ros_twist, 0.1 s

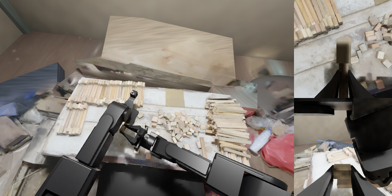R 383 124 199, 43 90 2, 90 -43 -1, 29. L 469 108 159, 31 -14 -94, -42 -91 0, 15. Base. Camera 217 28 756, 51 0 -86, 1 -100 1

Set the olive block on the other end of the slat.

right_twist: {linear: {x: 0.007, y: 0.010, z: -0.023}, angular: {x: -0.06, y: 0.03, z: -0.01}}
right_gripper: {position: 0.000}
left_twist: {linear: {x: 0.000, y: 0.000, z: 0.000}, angular: {x: 0.00, y: 0.00, z: 0.00}}
left_gripper: {position: 0.000}
cmd_vel: {linear: {x: 0.000, y: 0.000}, angular: {z: 0.00}}
